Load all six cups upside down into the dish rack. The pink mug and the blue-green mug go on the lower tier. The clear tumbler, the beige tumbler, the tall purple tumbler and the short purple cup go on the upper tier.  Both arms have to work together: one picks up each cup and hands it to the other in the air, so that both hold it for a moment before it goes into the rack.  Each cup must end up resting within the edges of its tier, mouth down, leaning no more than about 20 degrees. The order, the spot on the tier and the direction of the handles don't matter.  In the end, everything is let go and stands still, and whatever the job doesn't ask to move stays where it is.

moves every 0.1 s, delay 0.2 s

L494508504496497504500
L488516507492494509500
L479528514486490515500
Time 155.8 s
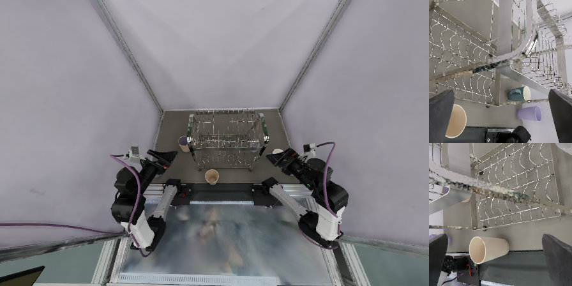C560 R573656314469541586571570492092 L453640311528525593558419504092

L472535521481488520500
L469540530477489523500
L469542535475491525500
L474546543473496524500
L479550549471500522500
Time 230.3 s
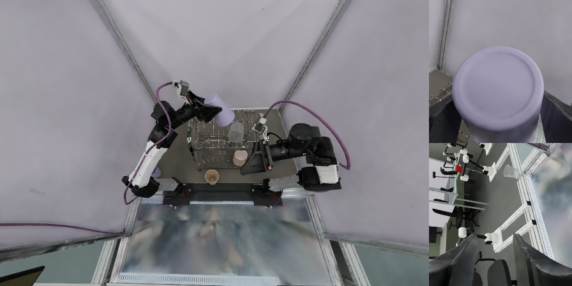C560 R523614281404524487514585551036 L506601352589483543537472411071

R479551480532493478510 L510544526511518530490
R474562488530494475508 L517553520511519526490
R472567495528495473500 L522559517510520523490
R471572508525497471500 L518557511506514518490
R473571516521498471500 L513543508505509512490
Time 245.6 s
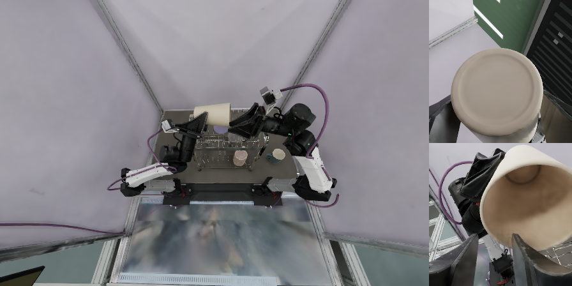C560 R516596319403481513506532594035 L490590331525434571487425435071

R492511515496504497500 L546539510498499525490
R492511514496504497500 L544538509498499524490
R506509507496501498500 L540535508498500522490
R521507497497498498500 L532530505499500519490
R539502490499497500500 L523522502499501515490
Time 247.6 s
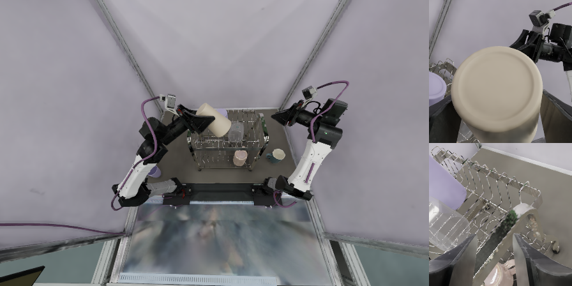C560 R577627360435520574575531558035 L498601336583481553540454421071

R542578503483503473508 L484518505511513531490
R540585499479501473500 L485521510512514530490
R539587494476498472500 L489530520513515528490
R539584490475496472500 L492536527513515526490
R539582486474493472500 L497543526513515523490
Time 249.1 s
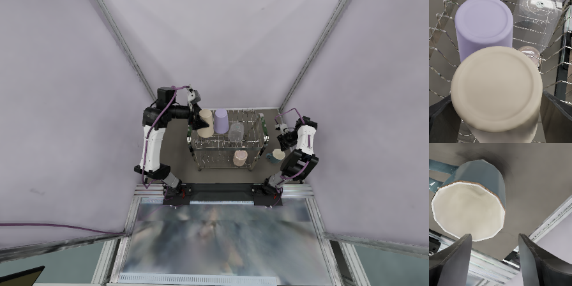C560 R619708353485598514585505553046 L492628352592533522525494403071

R499500498 L496490498505498499490
R497500498499497501500 L497494503503498499490
R496500497499498501500 L499498507
R496500497 L501499508
R496500497 L501500507
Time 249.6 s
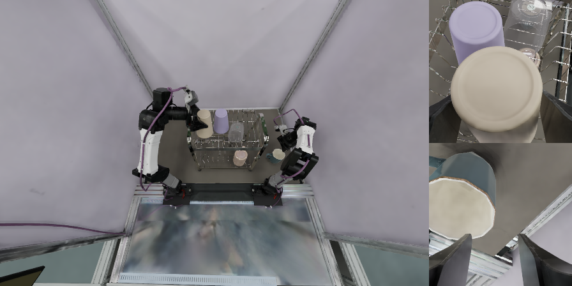C560 R620708353488598514584502555046 L491626349592531524526498403071

R496500497 L501500506
R497499498 L501501505
R498499498 L501501504
R498499498 L501501503
R499499499
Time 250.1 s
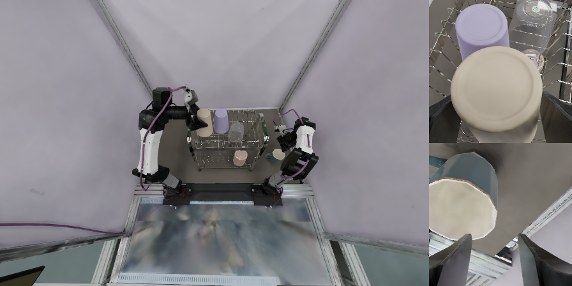C560 R620708353488598513583503555046 L491625351592531525527499404071

hold
L500499498
L500500498
hold
hold
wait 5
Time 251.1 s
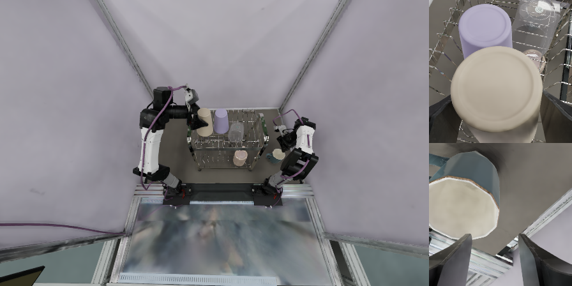C560 R620708352488598513583503555046 L491625351592531525527499404071

hold
R501508502 L499504500501500500490
R503517504501499500500 L499507501
R503525504 L498515501
R504528506 L498520501503500499490
R504527508503500499500 L498522501503500499490
R505526508503500499500 L499519502504500499490
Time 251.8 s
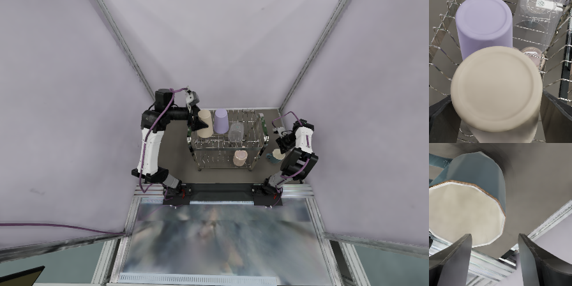C560 R618714351486598510583506556046 L491631351591533524527496404071

R505522508503500499500 L500510503505500499490
R504519507 L501509503504500499490
R504513506502500499476 L500507503
R504508506502500499476 L500507504
R504504506502500499483 L501506504
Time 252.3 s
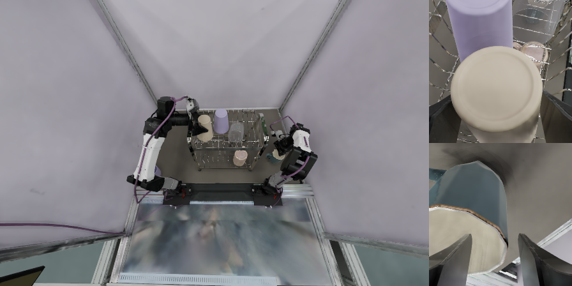C560 R618722351486598511583506556040 L490636350592530526527500404071

R504504506 L501506504
R503504504 L500506503
R503504504 L500506504
R503503503 L500506503
R502502502500500500478 L500506503498500501523
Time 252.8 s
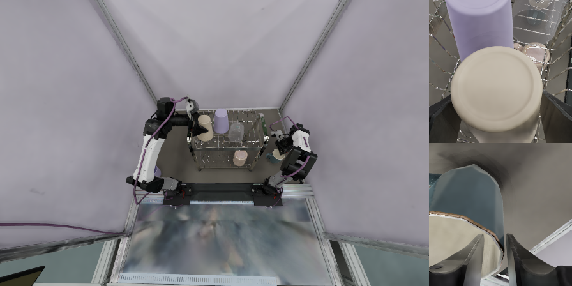C560 R619722352487598513583504556022 L491636350592530526527500404071

R502502501499500501478 L500506503498500501523
R501502500499500501486 L500506503498500501522
R501502499499500501495 L500504502
R501502499498500500495
R501502499498500500495
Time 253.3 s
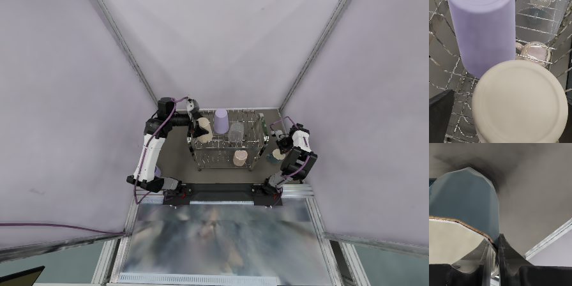C560 R619722352487598514583503556006 L491638351592531526527499404092

R500502499
R499490497498500501495 L495498495499501501500
R497477494497500501495 L489496492
R496458496500501503495 L482490490499502501500
R495439498503503503495 L478482486500503499500
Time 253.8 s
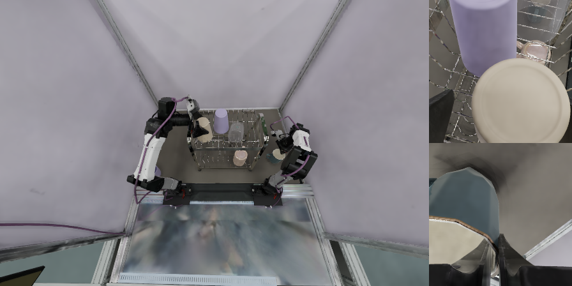C560 R619722353486598512583505556006 L489639352591532526528497404092

R492421503510506505495 L477476483501505498500
R488413506515509508495 L477477480501506498500
R483410507521512512495 L480473477503506496500
R480408509525515515495 L482470475506506495500
R478411510529516518495 L491463469512506492500
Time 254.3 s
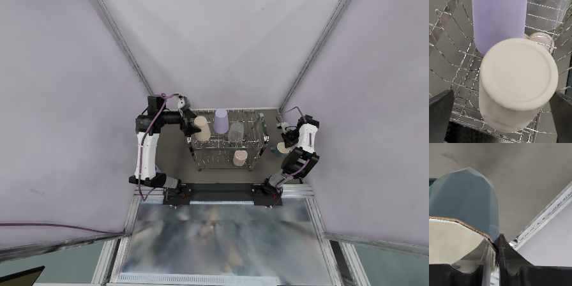C560 R621699358483596524585502552006 L479632352590532529531499405092

R476412512531516519495 L499456465517507490500
R474413514533515520495 L508460462519509490500
R473412515534514520495 L512461460521509490500
R472408517535513520495 L516467462519510491500
R471404517536512521495 L519472465517511491500
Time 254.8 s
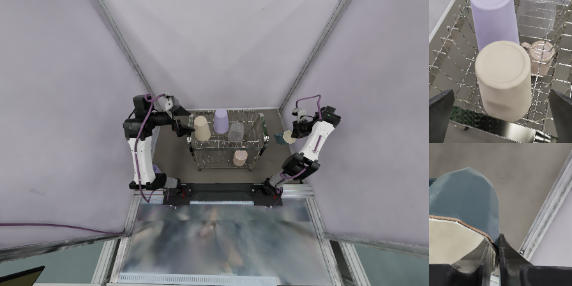C560 R620674363476581554594504535006 L476622344593521531529513405092

R469398516537510522495 L521478469515511491500
R467393514539507522495 L520483472514511491500
R461389510539504522495 L519485472514510491500
R456386505539500522495 L518484473515509490500
R445387497536496521495 L517486473515509490500
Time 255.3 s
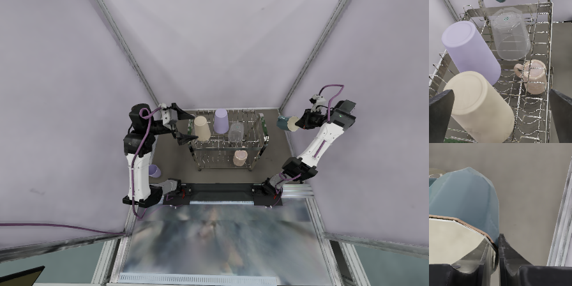C560 R617649369473554580596518521006 L483619332597509521518526405092

R437389489534492520495 L517488474514508489500
R426398480530487517495 L516489475514508488500
R417407472527484516495 L515490475513508487500
R409419464523479514495 L513491476513507486500
R408431458520478513495 L513490475513507485500
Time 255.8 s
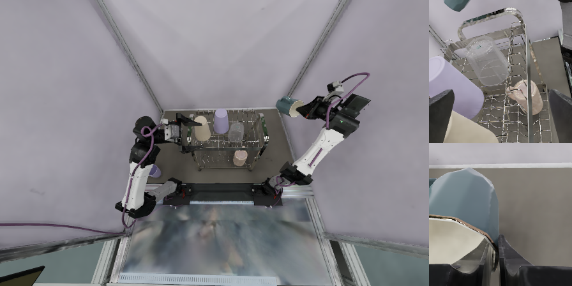C560 R602622370464522591590534527006 L490621322600498507507537408092

R411443453516477513495 L512491475513508485500
R416452452514477513495 L511491475512508484500
R421458447513477513495 L509491475512507483500
R426461445513477513495 L509492475511507482500
R431464439513476514495 L508493475510507481500
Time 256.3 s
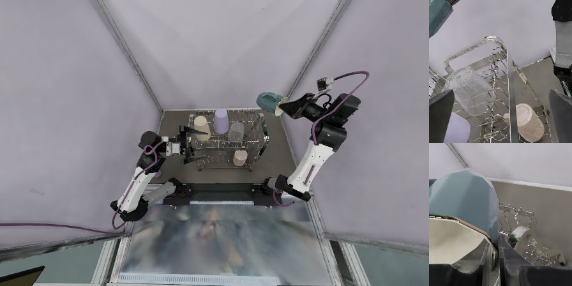C560 R570609357437504578571545555006 L495624311598485491500549413092

R437465436514476515495 L506493475510507481500
R446468435513477517495 L504493475509507480500
R454469435513477519495 L503493474509507480500
R463470436513478520495 L502494474509507479500
R470471438512479522495 L501494474508507479500
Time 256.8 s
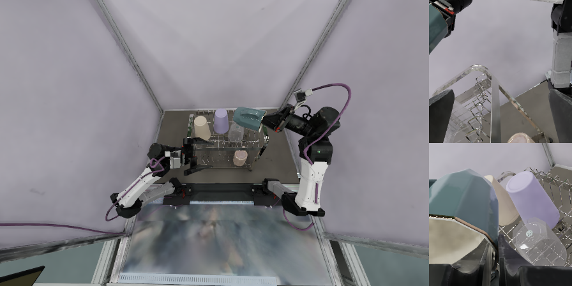C560 R543608334412491546535552578006 L500629302593472475496558419092

R478473437512479523495 L499494475508507478500
R483474439511479525495 L498494475508506478500
R489479441509480526495 L497495475508506478500
R492480441508479528495 L497496475507506479500
R495485441507479529495 L498499477506505479500
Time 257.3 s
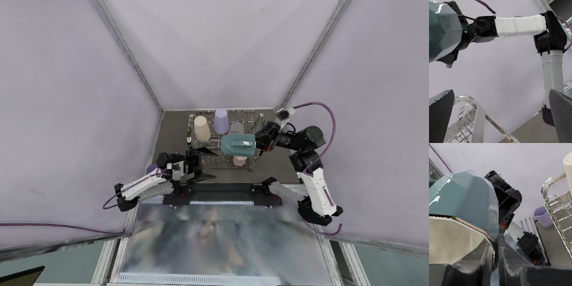C560 R528613309403478508495553584006 L503634291582459459495566425092

R496489443505480530495 L498500478505505480500
R495497447503482529495 L496501478505505480500
R494502451500484529495 L495501478504505481500
R492507462498489527495 L493500480504504482500
R491509471497493525495 L493500481503503483500
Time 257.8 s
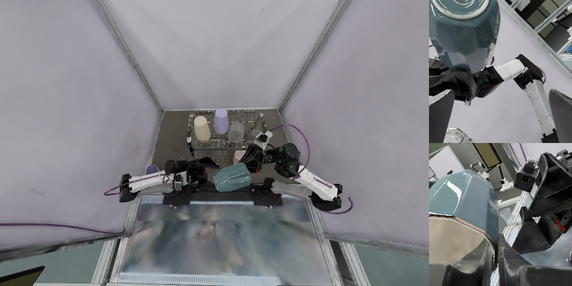C560 R518629285410468471457552574006 L505640281569451446497572431092

R493504482496498522495 L493498487501502486500
R496499489496501520495 L495498490500501489500
R505479497497504521495 L495495496498500492500
R512464502498506522495 L495492500497498494500
R514458507497507521495 L494487502497498493500
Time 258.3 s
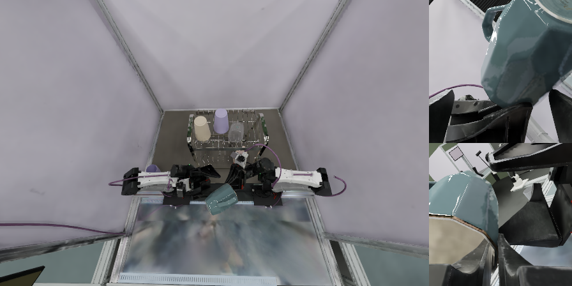C560 R508650274415467459447556564006 L506646275561449439498576435092

R514459508497507519495 L495489502497498495500
R514461507497506517495 L496491502496498496500
R514463506497506516495 L498492502496498497500
R514464506497505515495 L498494502497499498500
R513468505498504514495 L498496502
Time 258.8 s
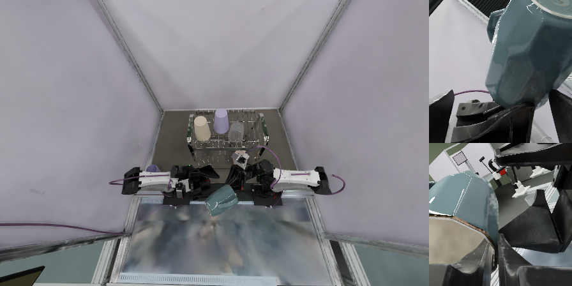C560 R508647274416462461446553566006 L505644275559446440502575434092

R510474502499502511495 L499497502
R507482500499501508495
R504489500499500505495
R502493499
R501497499
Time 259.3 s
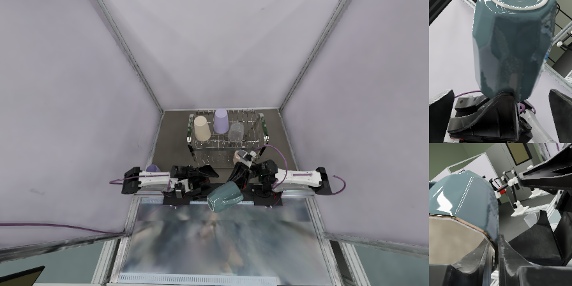C560 R511640276419452466443547567006 L505642275559444442505574433092

hold
R498502499
R498502499
R498502500
R498502500
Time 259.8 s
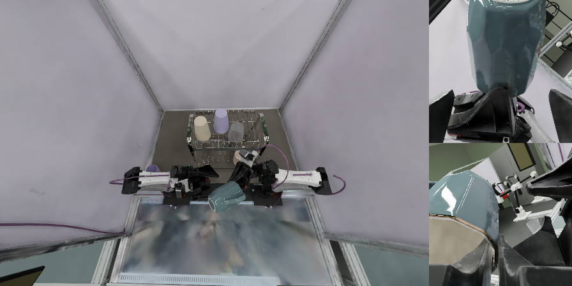C560 R512639276421450466442546567006 L505642275559444442504574433092

hold
hold
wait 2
L504498495501498500500
L508496492502496499500
L511490485503494498500
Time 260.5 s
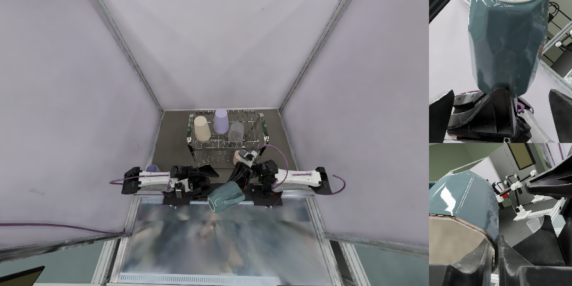C560 R511639276420450466442547567006 L505642275559444442504574433092

L514483481504493497500
L517479482503493497500
L519479485502492498500
L522483489501493499500
L523487489500494500500
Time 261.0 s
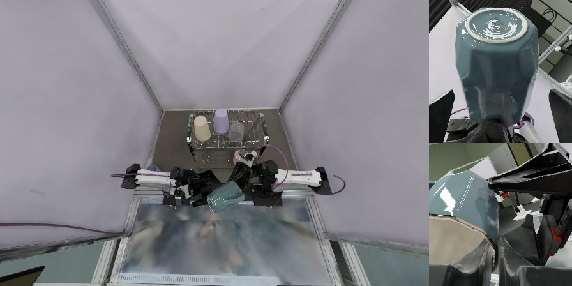C560 R511639276420450466442547567006 L507637266556444439506576435092

L520490492500495501500
L515490493500496500500
L508491497500496499500
L505493499500497498500
L504496500501497499460
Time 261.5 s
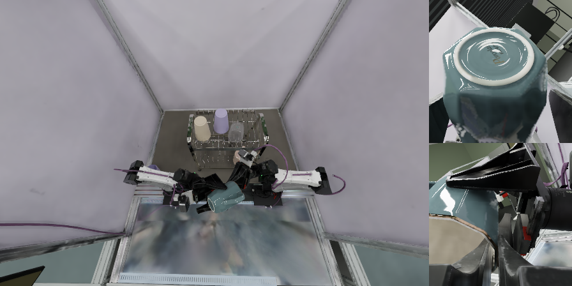C560 R511639276420451466442547567006 L513633262558444441507576435092

L503496500501498499460
L503496500501498499460
L502497499501499499460
L502497499501499499460
L502498499500499499460
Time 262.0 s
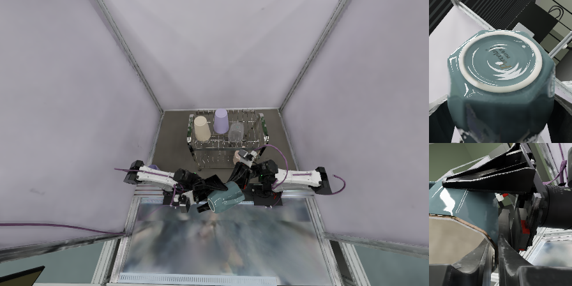C560 R511639276420451465442547567006 L513633262559444441508576435079

L501498500
L501498500
R499501502
R499501502
R499501502
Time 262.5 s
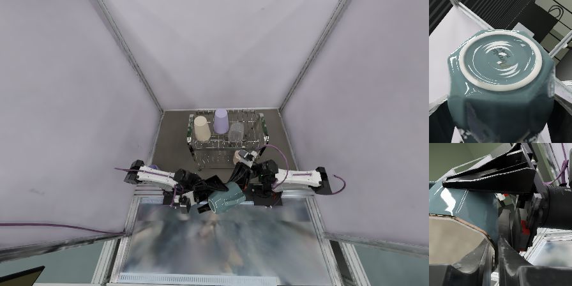C560 R512639275421451464441546566006 L514633262559445441508576436079

R499501502
R499501502
R498501502
R499501501
R499501501
R499501502
R498501503
R498501502
R499501501
R499501501500501499531
R499501502500501499531
R499502501500500499527
R500505496502497498500 L495496501
R500506494503497498500 L493495500
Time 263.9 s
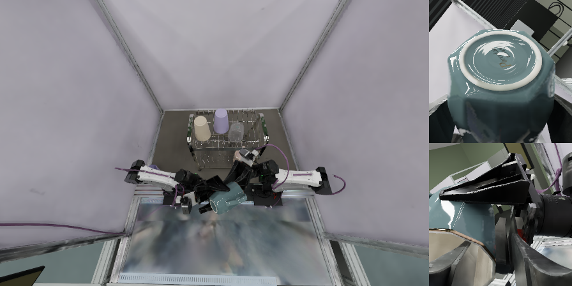C560 R512638277420448468443547567035 L515634262561446442508577436079

R500506494503497498500 L493495500
R500506494503497498500 L494495500
R510510498502495497500 L494495500
R522512502502493497500 L494495500
R533518511500494496500 L495496500
R539525515499494495500 L496497500
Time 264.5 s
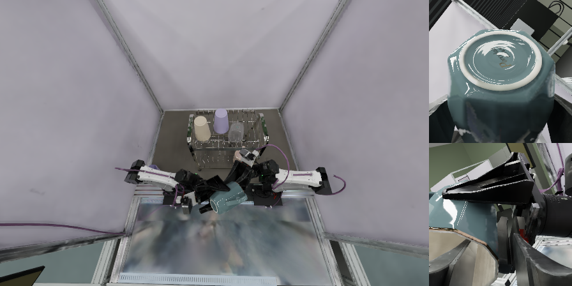C560 R513638277421449466442545568035 L515633262560445442508576436079

R541514511498495494500 L496503507495495500490
R541497507498496495500 L495508513489490501490
R534473506499499495540 L494523524482484504490
R527456509499501495540 L494536532477479506490
R513454514499502495540 L500550542475476510490
